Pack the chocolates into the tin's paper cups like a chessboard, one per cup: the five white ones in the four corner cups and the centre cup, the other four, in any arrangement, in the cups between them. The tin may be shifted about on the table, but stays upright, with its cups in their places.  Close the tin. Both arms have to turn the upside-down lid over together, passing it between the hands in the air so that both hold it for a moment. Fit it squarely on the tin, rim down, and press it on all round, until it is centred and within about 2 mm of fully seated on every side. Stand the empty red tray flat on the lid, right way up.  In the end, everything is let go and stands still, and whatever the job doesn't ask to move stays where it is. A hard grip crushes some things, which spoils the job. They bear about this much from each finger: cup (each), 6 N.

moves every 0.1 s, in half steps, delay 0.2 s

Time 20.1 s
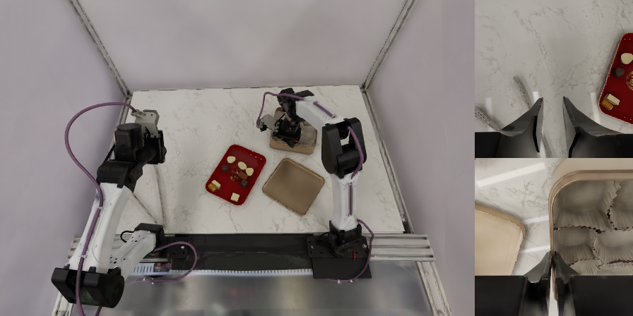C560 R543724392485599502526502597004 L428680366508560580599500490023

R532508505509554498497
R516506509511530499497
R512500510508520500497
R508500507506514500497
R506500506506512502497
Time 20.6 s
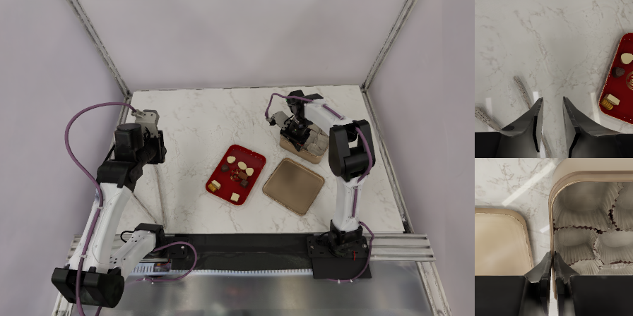C560 R548724390487599506556502583003 L428680366508560580600500490023

R507500504506512502497
R507500504506512502497
R507500504504510501497
R507500504502508501497
R507500504
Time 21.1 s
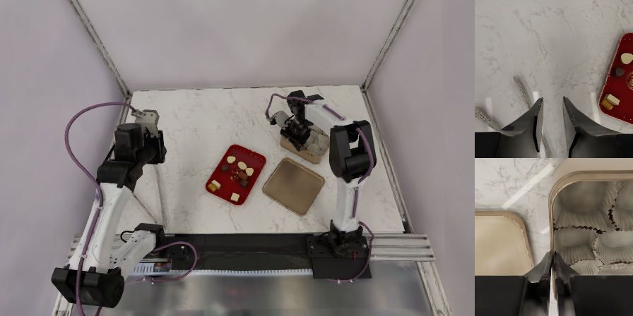C560 R549724390488599509559500581003 L428680366508560580600500490023

R506500502
R504500501
hold
hold
hold
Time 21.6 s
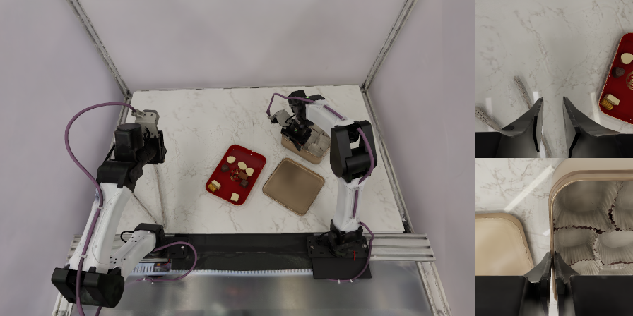C560 R549724391487599510562500579003 L428680366508560580600500490023

R502500499500498500521 L477492487502490499500
R502500499500498500521 L454484473506480500500
R500460500504498499519 L414486461506462500500
R495416503510496501500 L388494456502450501500
R480380498512500502500 L393510461496450499500
R466350496516506503500 L413520469492460498500
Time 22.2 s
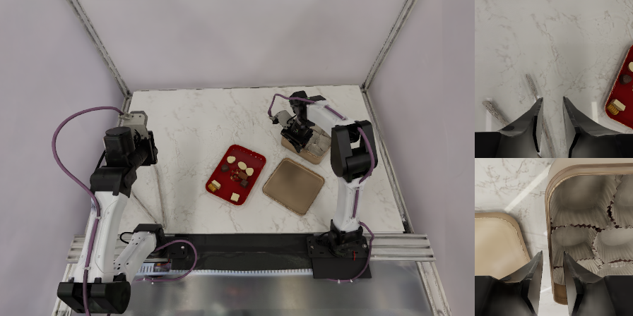C560 R550725391488599510563500578023 L419675363498555584600500503023

R417380491525518506500 L455522482492478498500
R370430481531528507500 L482522490492492498500
R335476465531534514500 L499520496492498498500
R324498465532540520500 L503522497492500498500
R330498474533544529500 L505520497494500498500
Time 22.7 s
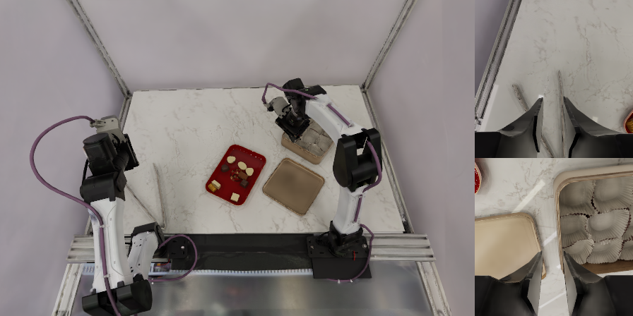C560 R539708390487596524567491573024 L405674358478553582597500526023

R332488482535548536500 L503520497494500498500
R332494480532544539500 L503516497
R332504476527542542500 L502510499
R362512473519532533500 L501512504494500498500
R394520472509524524500 L500522508490500497500
